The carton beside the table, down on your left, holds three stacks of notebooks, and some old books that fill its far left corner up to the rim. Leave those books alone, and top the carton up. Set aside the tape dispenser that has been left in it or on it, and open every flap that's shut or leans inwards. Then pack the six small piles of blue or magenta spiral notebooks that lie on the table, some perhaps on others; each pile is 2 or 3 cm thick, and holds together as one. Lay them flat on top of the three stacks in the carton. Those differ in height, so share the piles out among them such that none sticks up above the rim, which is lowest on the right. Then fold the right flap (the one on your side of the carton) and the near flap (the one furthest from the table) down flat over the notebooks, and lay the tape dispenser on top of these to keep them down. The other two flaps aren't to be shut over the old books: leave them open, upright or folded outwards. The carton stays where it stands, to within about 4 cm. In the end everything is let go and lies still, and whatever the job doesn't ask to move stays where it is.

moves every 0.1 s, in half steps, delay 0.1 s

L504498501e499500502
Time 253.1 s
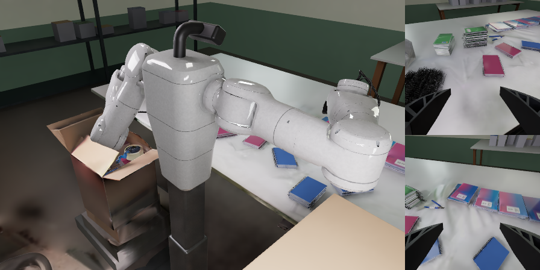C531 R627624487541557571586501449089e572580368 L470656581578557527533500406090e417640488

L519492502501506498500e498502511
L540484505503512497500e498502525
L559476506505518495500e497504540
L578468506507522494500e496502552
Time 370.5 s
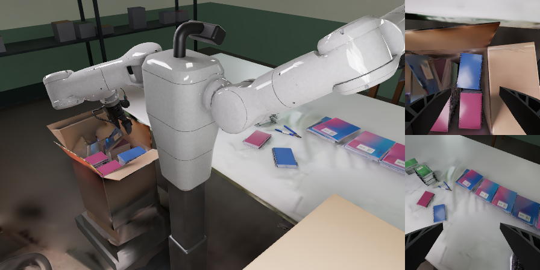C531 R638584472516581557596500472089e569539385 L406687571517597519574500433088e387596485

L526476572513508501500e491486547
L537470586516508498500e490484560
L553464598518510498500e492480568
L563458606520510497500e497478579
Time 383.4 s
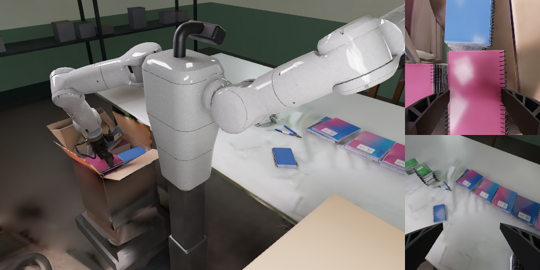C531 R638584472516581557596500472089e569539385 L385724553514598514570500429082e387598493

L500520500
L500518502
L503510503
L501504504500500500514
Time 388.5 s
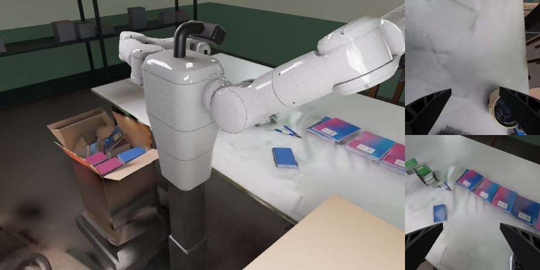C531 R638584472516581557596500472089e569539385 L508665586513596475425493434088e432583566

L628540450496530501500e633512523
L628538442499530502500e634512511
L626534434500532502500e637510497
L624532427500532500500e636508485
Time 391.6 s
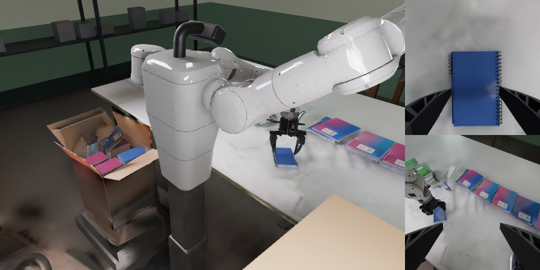C531 R638584472516581557596500472089e569539385 L590687522499598481400500506088e517593534

L497526495
L497520497
L500510500500500500460
L498506500500500500460
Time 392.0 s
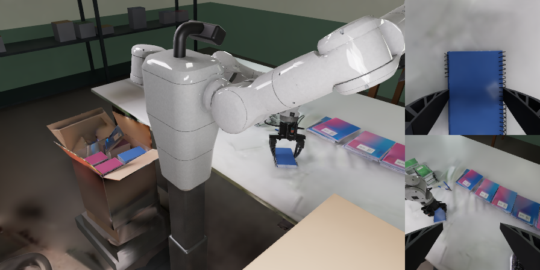C531 R638584472516581557596500472089e569539385 L590691521499598481400500506084e518595532

L498502500500500500460
L498502499500500500460
L498502500500500502460
L497470503500498502490
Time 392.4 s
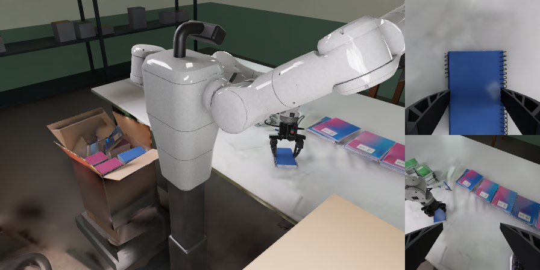C531 R638584472516581557596500472089e569539385 L590691521499598481400500506080e518595533

L495436505
L483416533500488498490
L471418559500476498490
L459428576500470498490
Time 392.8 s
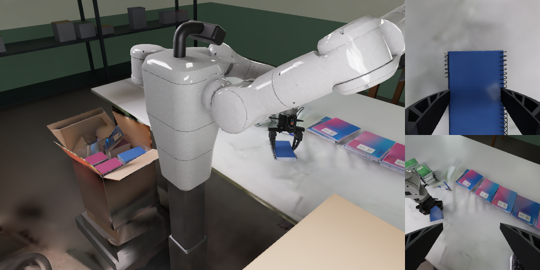C531 R638584472516581557596500472089e569539385 L587681524499598481400499500080e514587540

L457432576500468498490
L453434577500466498490
L455434577500466498490
L452434575500468498490
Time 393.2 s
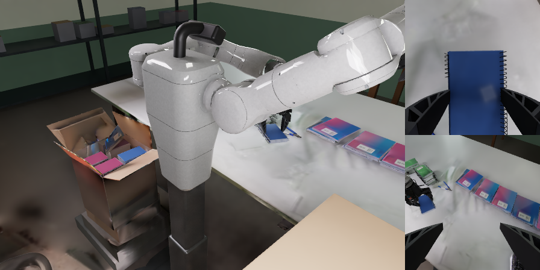C531 R638584472516581557596500472089e569539385 L579670537503598481402499479080e502578554

L450432574500468498490
L447432571500466498490
L447432569500466498490
L446432565500466498490
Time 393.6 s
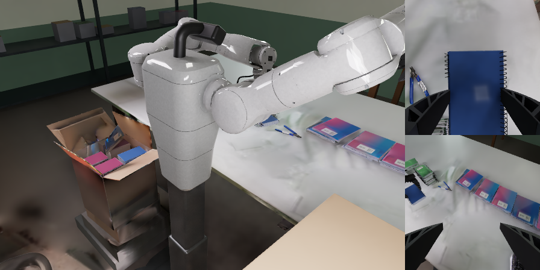C531 R638584472516581557596500472089e569539385 L567656553508598483411499454080e485570563

L444432565500464498490
L441430562500464498490
L440430560500466498490
L440432558500466498490
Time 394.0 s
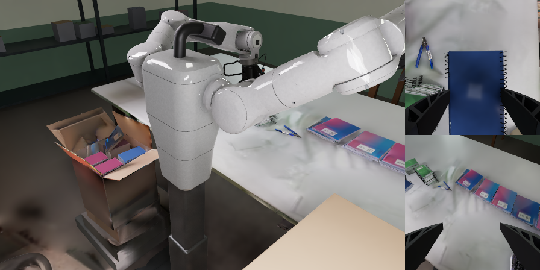C531 R638584472516581557596500472089e569539385 L555643565512598486426499433080e469564567

L438432558502464500490
L438432558500464498490e430462492
L438432558500466498490e433462487
L462454540501480498490
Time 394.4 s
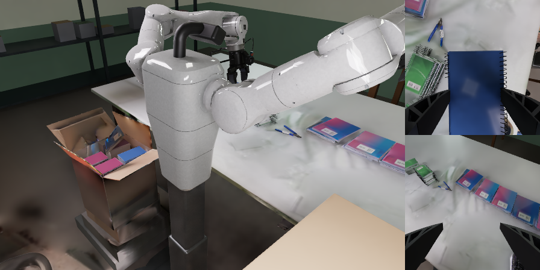C531 R638584472516581557596500472089e569539385 L543633575515598488442499418080e457559567

L491480513501494498490
hold
hold
hold
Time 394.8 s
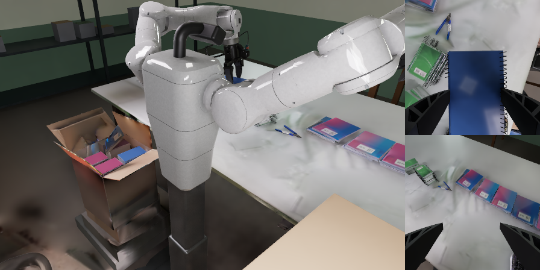C531 R638584472516581557596500472089e569539385 L539627580516598490450500413080e451557566

hold
L498498507e496502501
L485504522499496496490e482508502
L470510544496488493490e464520503
L446518565496480493490e445532503
L425528582496476491490e430540499
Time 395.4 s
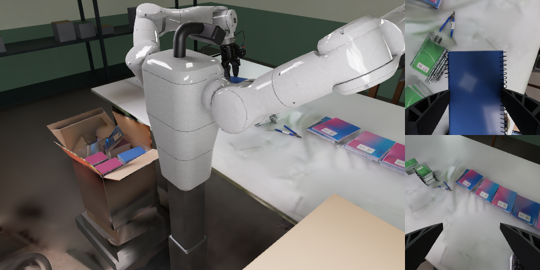C531 R638584472516581557596500472089e569539385 L535628586520598490454501411080e447560566

L403538592493472487490e416548494
L376548600493466489490e406554484
L349560599493462489490e398560471
L326570588494460491490e393562458
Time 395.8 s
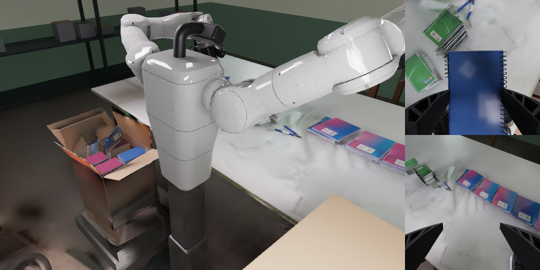C531 R638584472516581557596500472089e569539385 L518635602528596492470501405080e433567565

L300580575494456493490e392562444
L283588555495454495490e394560429
L266594530495454497490e399556415
L253598500494454501490e407550405
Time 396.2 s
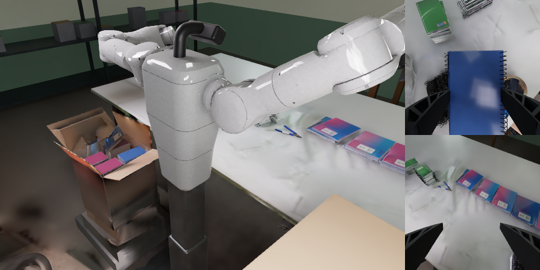C531 R638584472516581557596500472089e569539385 L474652618535594499501499400080e409581552

L259590474494454501490e420546398
L266584450495456503490e431538393
L274580425493458506490e443530392
L295570410493462506490e454524396
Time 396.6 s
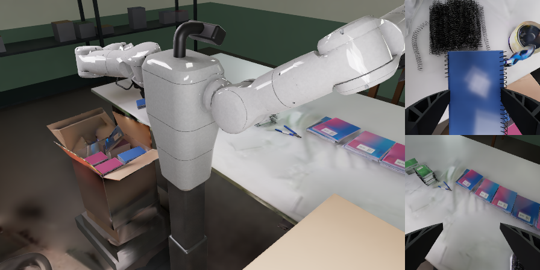C531 R638584472516581557596500472089e569539385 L432668614533594506527496404080e395589535

L320558404493466506490e466518403
L347546405495472505490e475512415
L380534414495478505490e482506428
L411522431495482505490e489504447
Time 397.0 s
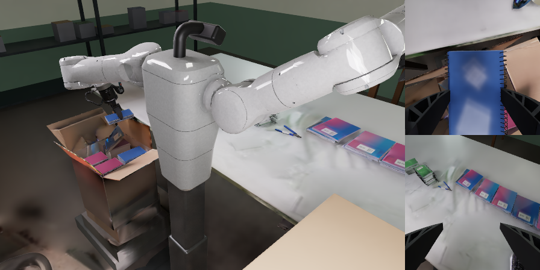C531 R638584472516581557596500472089e569539385 L393681594527596509550494414080e387593515

L449512459499488502490e494502466
L480504484e499500486
L495500495
hold
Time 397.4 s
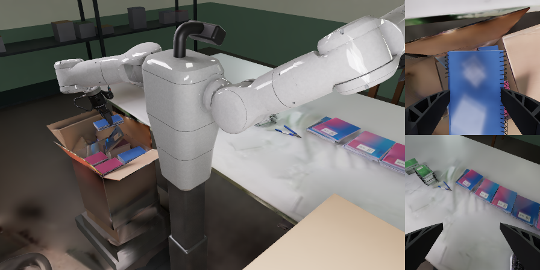C531 R638584472516581557596500472089e569539385 L384684587524597509556494418080e386594508

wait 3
L465522484501494504490e500506492
L397578441502480510490e502522473
L347622387499470515490e504536458
L373606385497474513490e506534464
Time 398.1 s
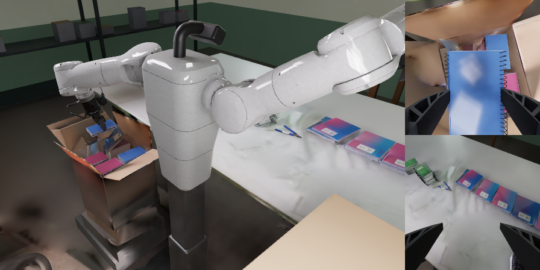C531 R638584472516581557596500472089e569539385 L371693580519597513563499422080e386596506

L446552439497486505490e504518483
L493512489
L503500503
hold
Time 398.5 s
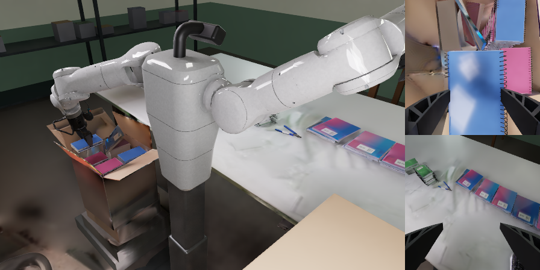C531 R638584472516581557596500472089e569539385 L359703569514598513570500428080e387599502

hold
L503512503
L505524505
L506530507
L506530507
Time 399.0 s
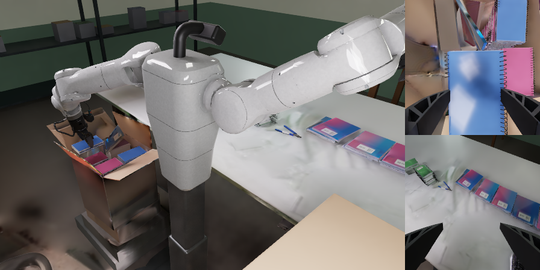C531 R638584472516581557596500472089e569539385 L360706569514598513570500428080e387601503

L504526507
L503526505
L503528505
L505530505
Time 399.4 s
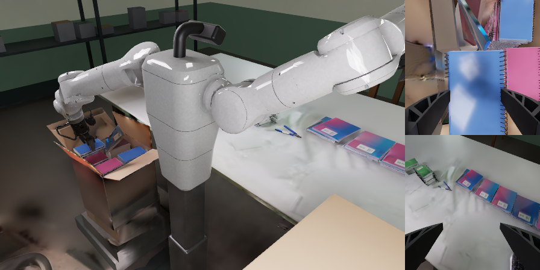C531 R638584472516581557596500472089e569539385 L360711570514598513570500428080e389605506

L506530507
L504522507
L501522506
L499528504
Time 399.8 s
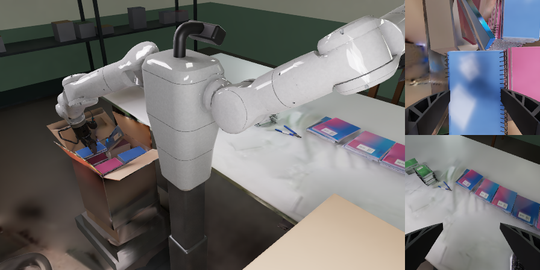C531 R638584472516581557596500472089e569539385 L361717571514598513570500428080e391608509

L501532504
L501520506
L501518506
L499524504
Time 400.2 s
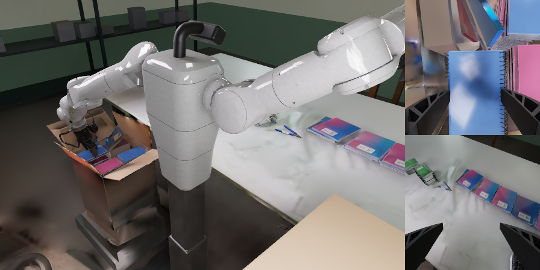C531 R638584472516581557596500472089e569539385 L361722571514598513570500428080e393612512

L499522502
L501518504
L501518504
L500514502
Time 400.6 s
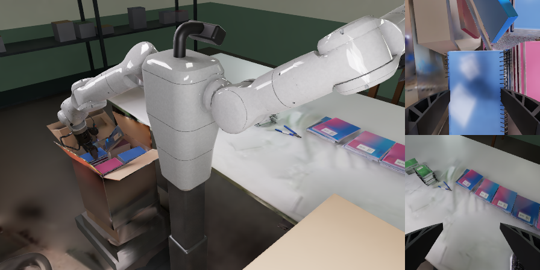C531 R638584472516581557596500472089e569539385 L361726571514598513570499428080e395615515

L501510504
L499504502500502502514
L500502502500502502510
L500500500500500500508
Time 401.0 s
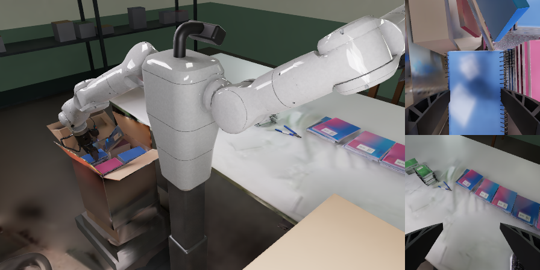C531 R638584472516581557596500472089e569539385 L361728572514598513569500428080e397616517

hold
hold
hold
hold
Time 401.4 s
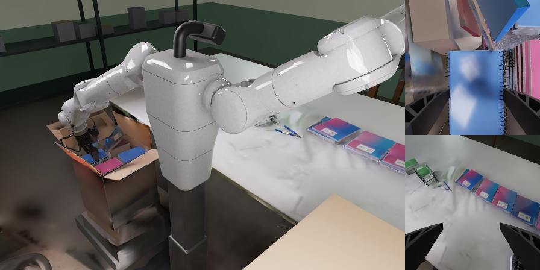C531 R638584472516581557596500472089e569539385 L361727572514598513569500428088e396615516

L500470498
L500440498
L502428483499502502500
L511432470497500505500
L536434452498498511500
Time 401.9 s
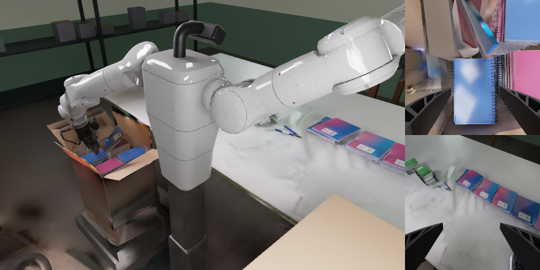C531 R638584472516581557596500472089e569539385 L363716572514598514570500428088e391608507

L554436435499496515500
L566436424499496513500
L567434428501496512500
L568432432501496514500
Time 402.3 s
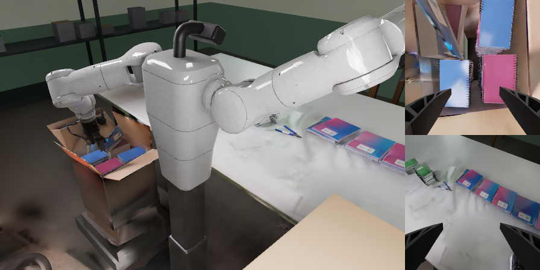C531 R638584472516581557596500472089e569539385 L375704561504599514572507431088e387596487

L568434432499494515500
L570434433501494512500
L571434435501496512500
L569434436499496515500
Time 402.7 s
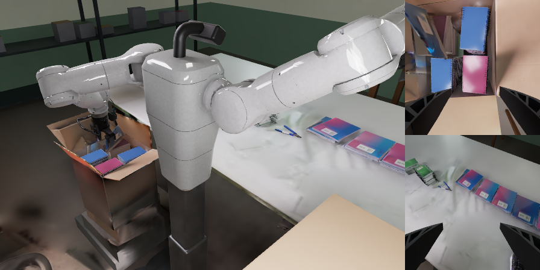C531 R638584472516581557596500472089e569539385 L390690548494599514574514434088e391587469

L571434437501496514500
L542460463502498508500
L511488485
L497500497
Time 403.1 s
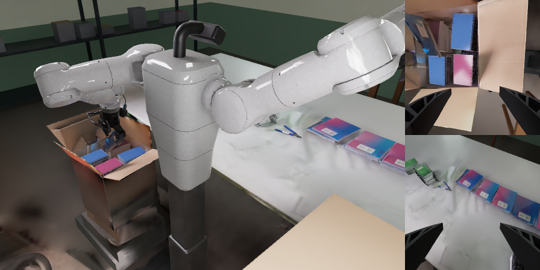C531 R638584472516581557596500472089e569539385 L401680539487598515574520435088e396582459

hold
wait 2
L502502500e499500502
L511510502500500498500e494500508
L524520506501504496500e490498517
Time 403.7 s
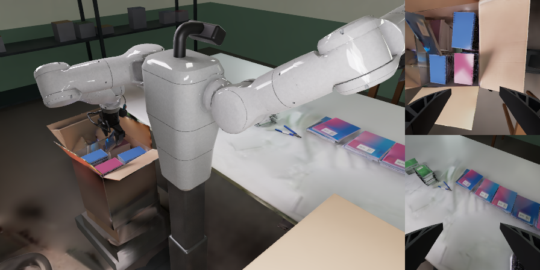C531 R638584472516581557596500472089e569539385 L401681539486598515574520436088e396582459

L535528508503506495500e485498524
L544536504503506495500e482496529
L549540496503504495500e481496533
L553542489e480496538
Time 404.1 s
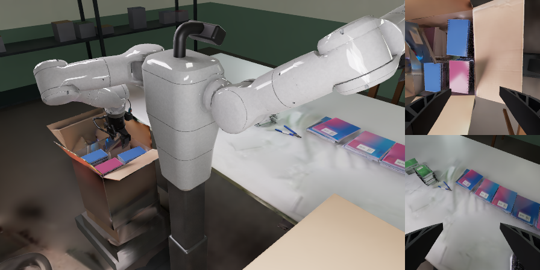C531 R638584472516581557596500472089e569539385 L407687541489598518573520434088e393582464

L549542482e479496542
L545542473e480496544
L537538464498500500500e483494541
L526534457497496503500e485494541
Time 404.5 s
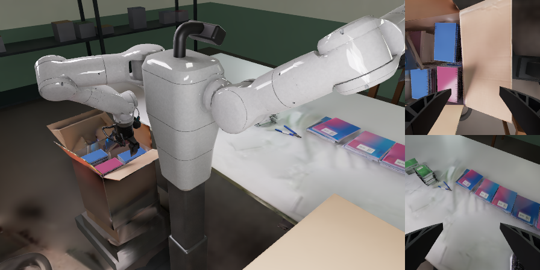C531 R638584472516581557596500472089e569539385 L416695537490598520573521435088e389581472

L519530452495496503500e487496538
L509524453493498506500e488496536
L504518458491498506500e491498531
L502512467493498506500e494500524
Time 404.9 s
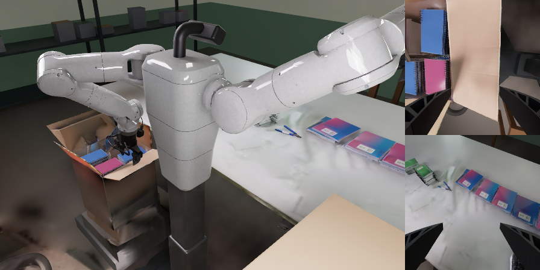C531 R638584472516581557596500472089e569539385 L418700528485598516574522437088e387580478

L501506479e496498515
L504504491e498498507
hold
hold
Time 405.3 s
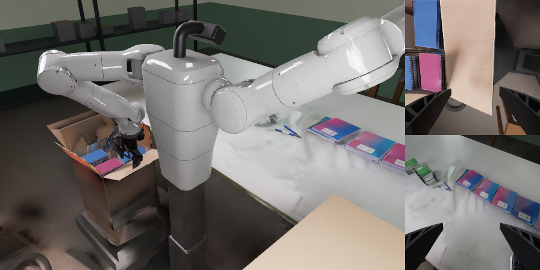C531 R638584472516581557596500472089e569539385 L418701525483598514574522437088e386580481

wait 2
L499512502
L495524503
L495528505
L497528505e494514534
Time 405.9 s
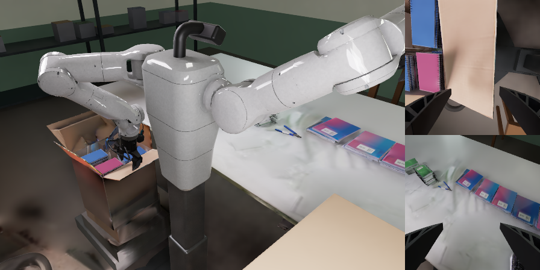C531 R638584472516581557596500472089e569539385 L418704525483598514574522437088e386582482

L498528507e493512541
L491528506
L490526509
L490526511
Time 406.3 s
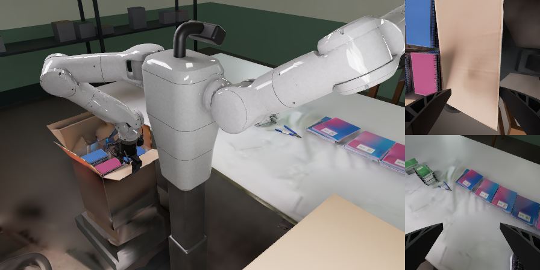C531 R638584472516581557596500472089e569539385 L416710526483598514574522437088e385585488

L492522510
L489500515500500498500e496486528
L482480519497500497500e495462530
L469458524495502495500
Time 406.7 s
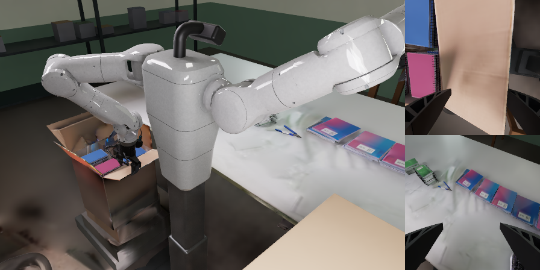C531 R638584472516581557596500472089e569539385 L415712528485598513575520437089e385584491

L462446530494502493500
L453446534495502495500
L449450535493502496500
L454466530495500497500
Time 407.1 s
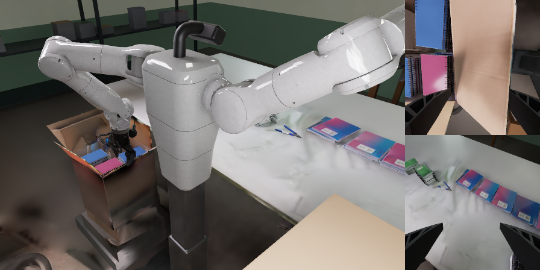C531 R638584472516581557596500472089e569539385 L411704532491599508576512436090e385573494

L463480524
L473486517498500499500
L476486518
L474486519498500499500
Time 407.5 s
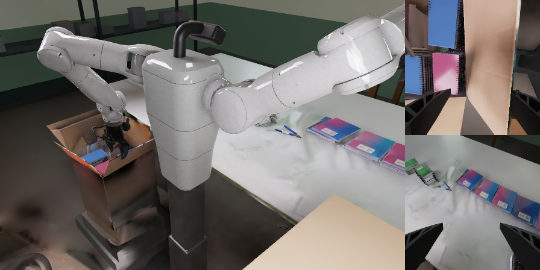C531 R638584472516581557596500472089e569539385 L403698538494600505576508435090e386566496

L476490518
L472494521
L474496521
L474494521503500503500
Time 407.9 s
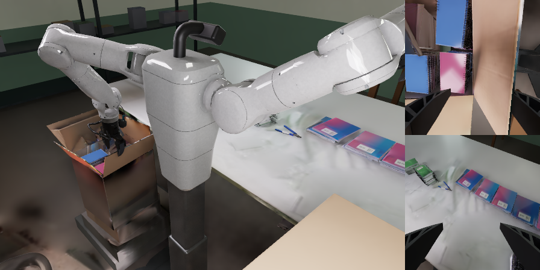C531 R638584472516581557596500472089e569539385 L399697541495600504576506436090e386564498

L474494521
L476498520
L474502521
L475502523
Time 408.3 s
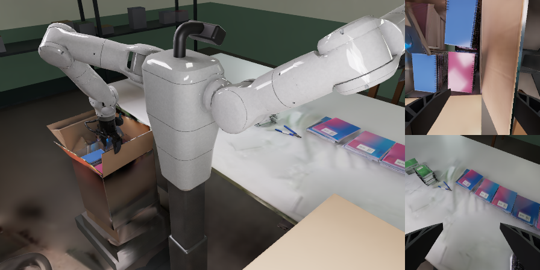C531 R638584472516581557596500472089e569539385 L395696544494600505576508436090e386564499

L475502523
L477502522
L478508520
L480512521502502501500
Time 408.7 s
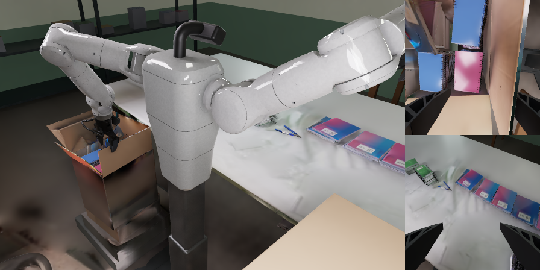C531 R638584472516581557596500472089e569539385 L390697548494600505576508436090e386564501

L482516519
L481516517
L481514517500500502500
L483518516
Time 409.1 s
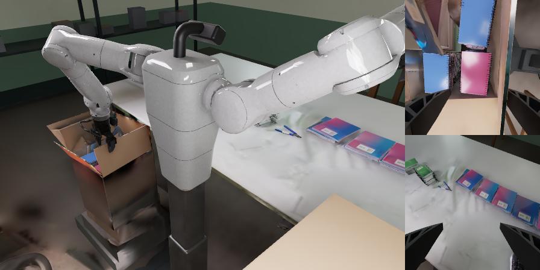C531 R638584472516581557596500472089e569539385 L386700552493600506576509435090e386567505

L485520516
L485522514
L485522514
L487522514
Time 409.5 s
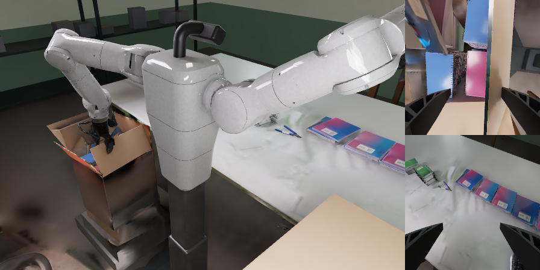C531 R638584472516581557596500472089e569539385 L383703554492600506576510436090e385570508

L489522513
L490524511
L492526510
L492528510
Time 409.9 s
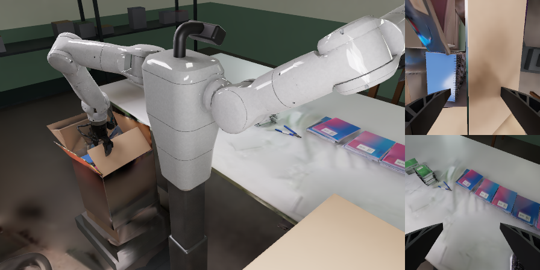C531 R638584472516581557596500472089e569539385 L379709557492600506576510435090e386574511

L493526512
L494526510
L496528509
L498528507
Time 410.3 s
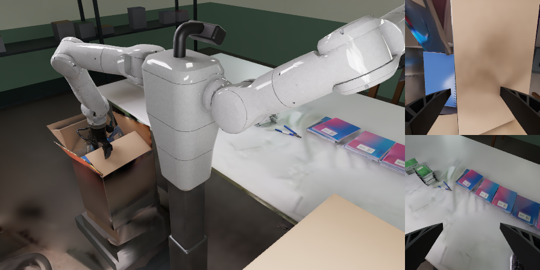C531 R638584472516581557596500472089e569539385 L377714558492600506576510435090e386579515

L498528509
L498528507
L495488497501500496500
L492448485
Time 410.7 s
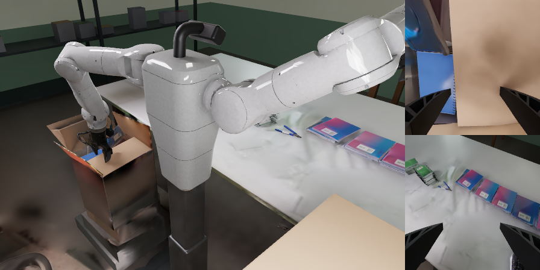C531 R638584472516581557596500472089e569539385 L377718559493600506576509435090e386582516

L469430450504500493500
L456428420505500488500
L443426403506498490500
L449424409508498490500
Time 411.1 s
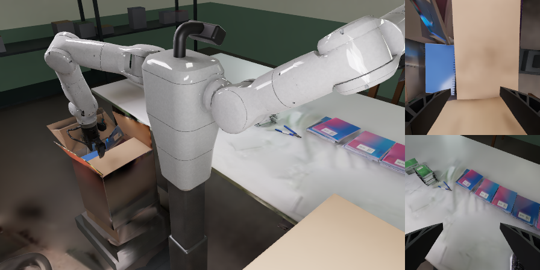C531 R638584472516581557596500472089e569539385 L373706550502599510575506435090e385571505

L451426409507498488500
L448426412508498490500
L448428412506498490500
L450428411506498490500
